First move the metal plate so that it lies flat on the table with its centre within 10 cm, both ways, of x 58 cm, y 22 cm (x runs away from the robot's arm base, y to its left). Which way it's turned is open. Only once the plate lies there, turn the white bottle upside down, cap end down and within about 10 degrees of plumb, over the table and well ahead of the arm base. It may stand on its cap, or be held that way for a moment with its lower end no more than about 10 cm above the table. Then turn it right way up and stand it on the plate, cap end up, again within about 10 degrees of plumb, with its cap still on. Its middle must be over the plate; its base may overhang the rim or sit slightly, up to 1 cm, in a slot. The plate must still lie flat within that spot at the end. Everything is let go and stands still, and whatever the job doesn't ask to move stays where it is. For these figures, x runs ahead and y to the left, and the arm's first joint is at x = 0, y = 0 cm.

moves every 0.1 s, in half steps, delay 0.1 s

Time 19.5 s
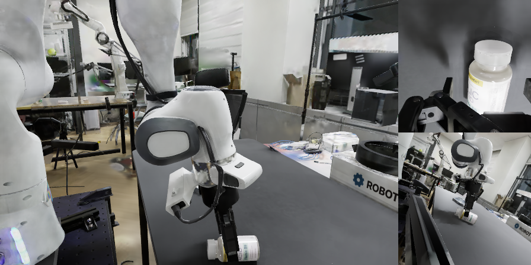C514 R519595368517599501495500600088e459434363

R523518506
R520514504
R518514505
R516514504499502498460
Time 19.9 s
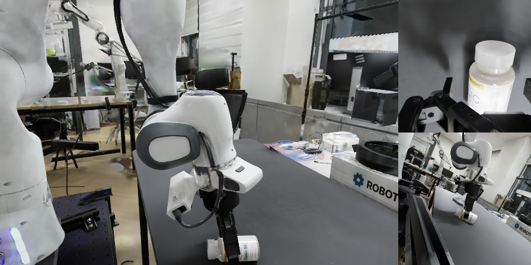C514 R520596368517599501495500600088e462436364

R516514504499502498460
R514514504499502498460
R509512503499500498460
R505508503500500500460
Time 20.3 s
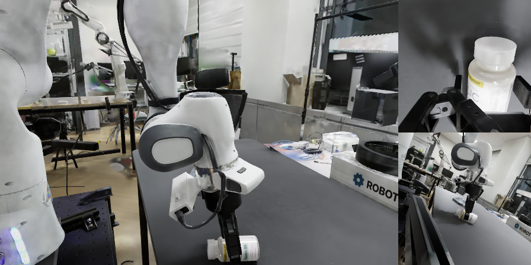C514 R521597368518598501495500600062e463437364

R502504499500500500460
R499500498500500500460
R498500499500500500460
R498500499500500500460
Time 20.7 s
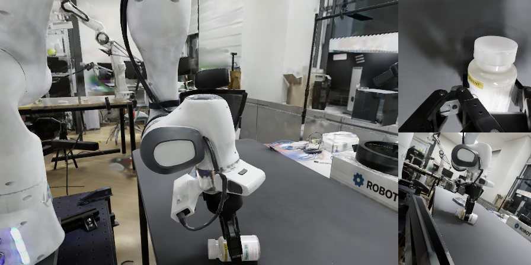C514 R522598369518598501496500600050e464438365

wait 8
R499474502
R500450508500498500490
R507424529500470508490
R507402550501442516490
R509400558508426520490
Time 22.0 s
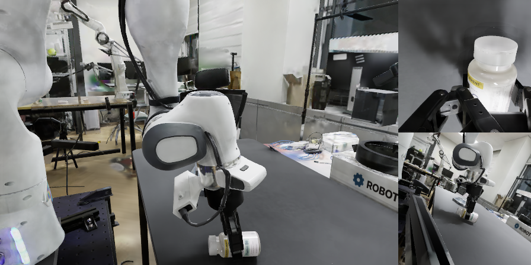C514 R522594374515599504486498599050e460435362

R511412536509434516490
R510424539518428519490
R502440556538422522490
R502444577557414522490
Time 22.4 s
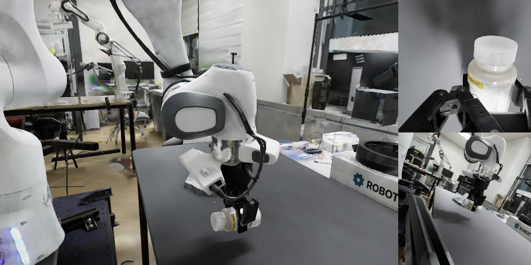C514 R523584380502599514454488588050e453431353

R507450586576416515490
R511456591588420507490
R513460592599428497490
R513460597606434491490
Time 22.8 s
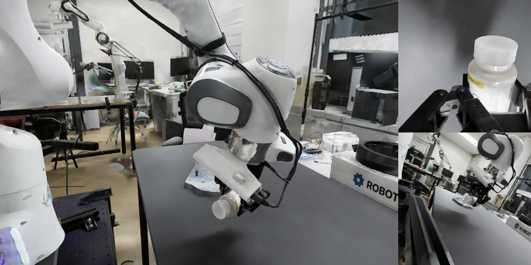C514 R521578389483589542427459555050e454436339

R513456598612442483490
R516452600616448477490e546664321
R515446598619456472490e537686332
R516440595622462467490
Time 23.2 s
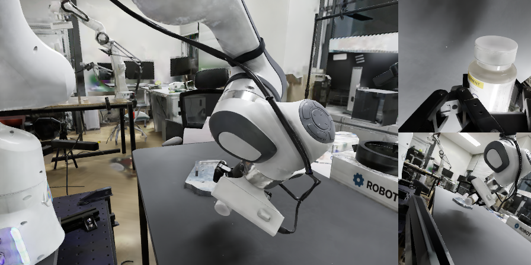C514 R520576400471562573415449509050e460453318

R515438592622468461490
R514436588623474456490
R513436578614482457490
R514438567606486457490
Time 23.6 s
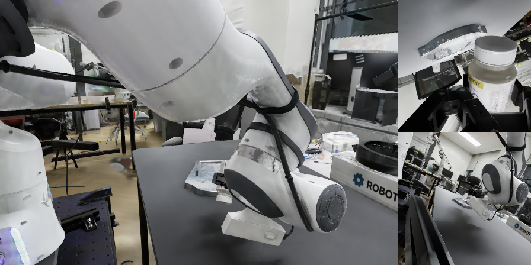C514 R519572411466527590410465476050e464476304

R515442550589492463490
R515444535572496468490
R516452518549500477490e504572499
R514456504530500482490e503530503
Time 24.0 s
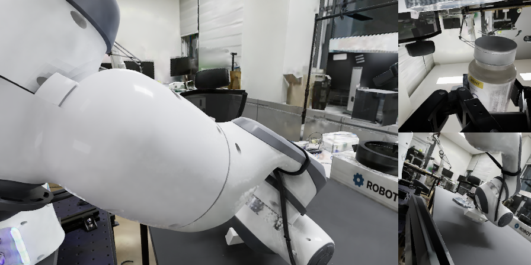C514 R519569419464496593407490464050e466500299

R511458495519498486490
R508458491512498490490
R506460492510496491490
R504462493510496493490
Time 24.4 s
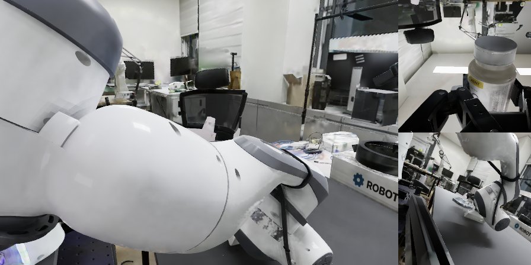C514 R520568420465491593407496464050e466505299

R502468493508498493490
R501480496
R499492496
R497498497
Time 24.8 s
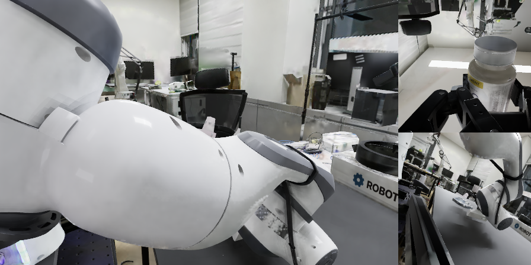C514 R521564419464488592407500463050e466504299

R496502499
R496504499
R496504501
R494504502
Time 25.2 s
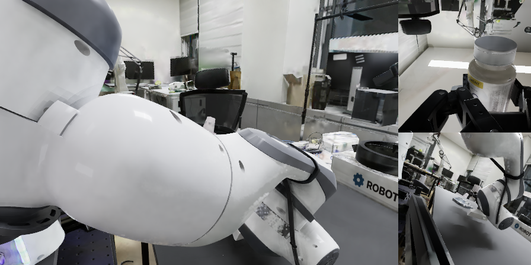C514 R521564419464488592407501463050e466503299

R494504502
R494504502
R497504503
hold
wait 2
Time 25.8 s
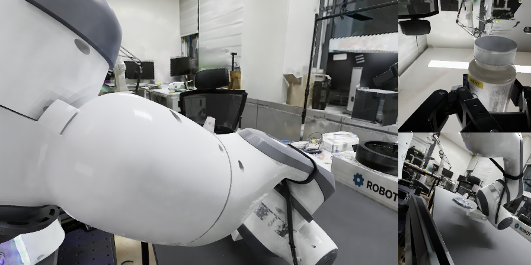C514 R520564419463488592407500463050e466503299

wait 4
R501500510487496512490
R499500519475490522490
R495498539449482547490
R493498554428476566490
R489498566416478588490
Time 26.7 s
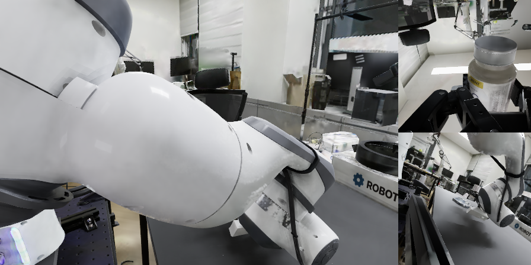C514 R520564422460493592410484460050e469498302

R487502569407484601490
R484508565407492614490e555378611
R484514557409500622490
R483518553411506627490
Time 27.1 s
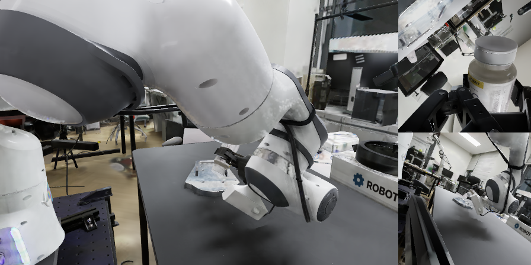C514 R519563434452507587436429470050e478483316

R485520553414510629490
R485522555414514629490
R486522558412514629490
R485524561412516629490
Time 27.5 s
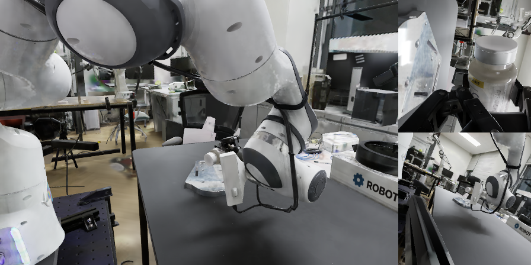C514 R516565444449512585499401513050e484473332

R486526563412516629490
R488534564412520629490
R490542564410522632490e519492597
R490554564414526629490e520504592
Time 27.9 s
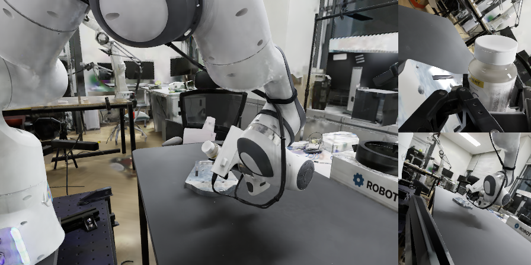C514 R514568454448515584556432547050e486469345

R489564562415526626490
R490566549434522599490
R492564536452516575490
R497558518471510549490
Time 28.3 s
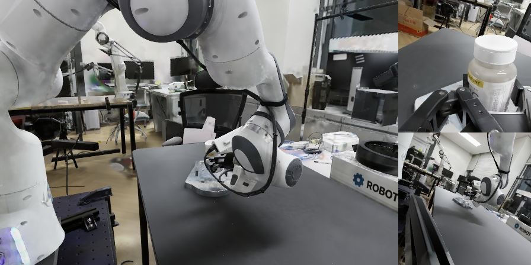C514 R512575462449519584583484554050e488469355

R500554508483508532490
R503548503491506524490
R502544506495504518490
R500536506497504518490
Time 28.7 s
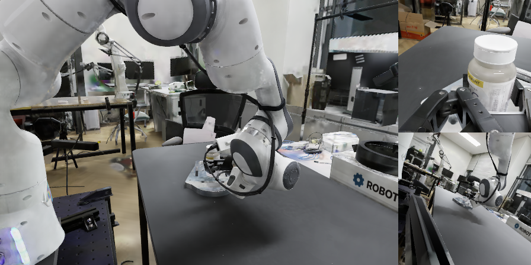C514 R512578462449521584585493553050e489470358

R498530509496502516490
R497526509496502516490
R497524509496502516490
R497524509496502514490
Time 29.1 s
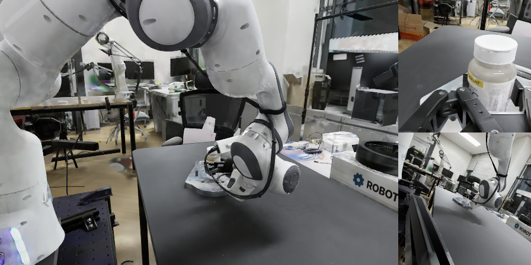C514 R513580462450520584585494552050e489472358

R497524509496502516490
R496522507496500514490
R495518506497500509490
R497510503497498505490
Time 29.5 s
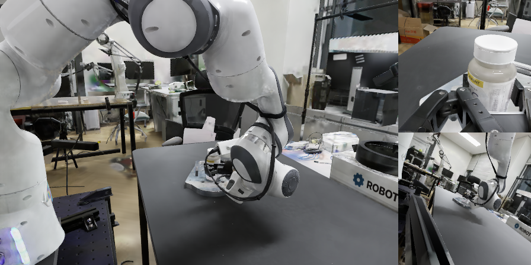C514 R512582463450518585586499551050e490474358

R498504499
R497504497
R496504495
R496504495
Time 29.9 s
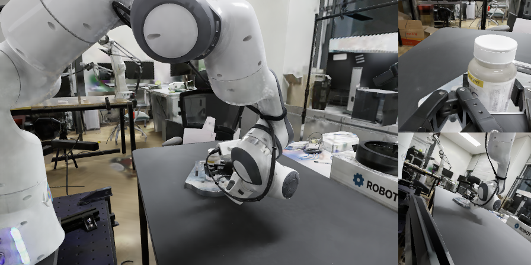C514 R513582464449518584586500552050e491475358

R496504495
R497504497
R497504497
R497504497
R497504497
R497504497
R497504497500500500538
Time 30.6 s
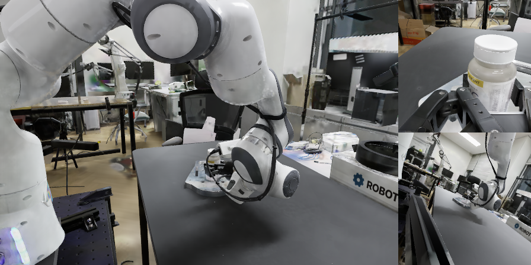C514 R513582464449519584585500552050e491476358

R497504497500500500538
R497504497500500500538
R500496500502502501531
R503488503502502501523
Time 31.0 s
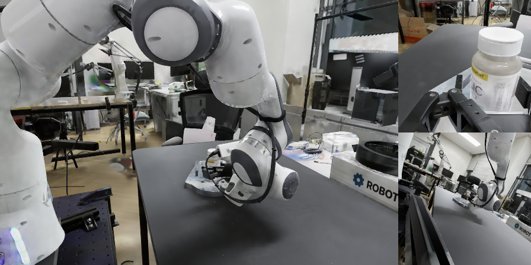C514 R511585463448519583585501553074e491476358

R507484502502502499514
R506482505502502499506
R506482505
R506484505
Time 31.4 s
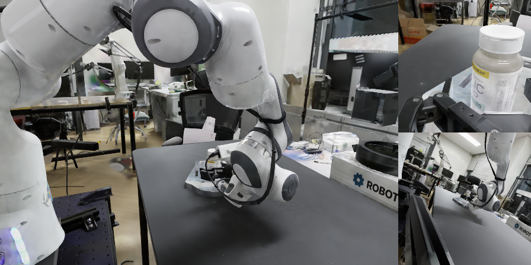C514 R512585463448519584585501552088e491477357

R503486503
R501490502
R498494499
R495498497
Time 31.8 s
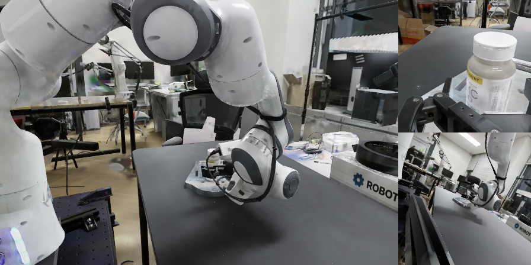C514 R513583463449519584586500552088e491476357

R493500498
R501496483
R512494469
R529480443
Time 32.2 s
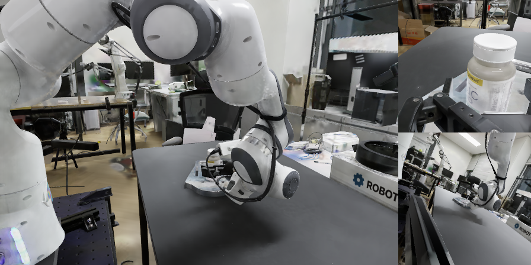C514 R513582463449518584586500552088e491475357

R543470420
R550454410
R550442410
R541446427498494499500
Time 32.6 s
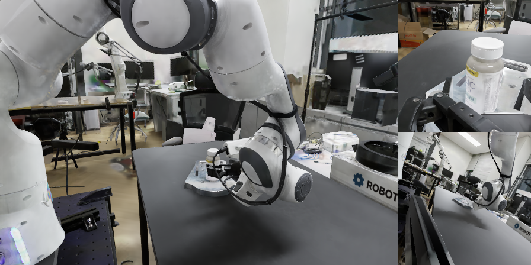C514 R520576452451517586587500550088e489472352

R529454445496494499500
R515478468496494499500
R506496484496494499500
R499508490496494499500
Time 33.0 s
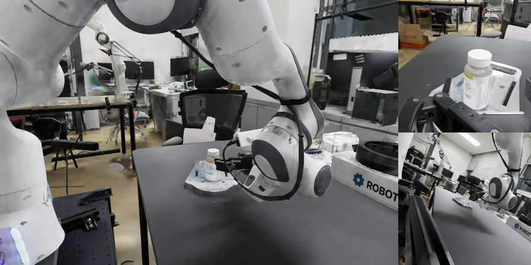C514 R524569446451517586587499549088e487467349

R498512492496494501500
R498512492496494501500
R498512492496494501500
R500510494496494499500
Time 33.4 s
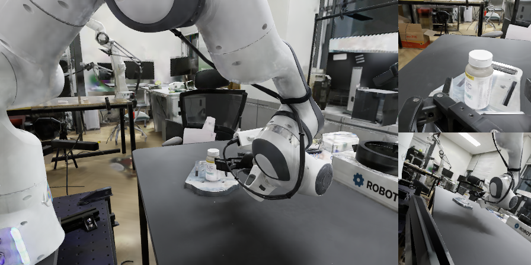C514 R523569445450517585586500551088e486467349

R503508497
R504504501
R506504505
R504504505
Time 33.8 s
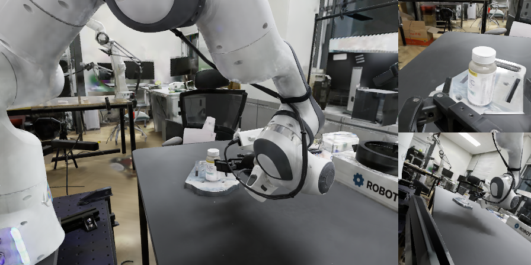C514 R523570445449519584585500552088e486467349

R501504504
hold
hold
hold
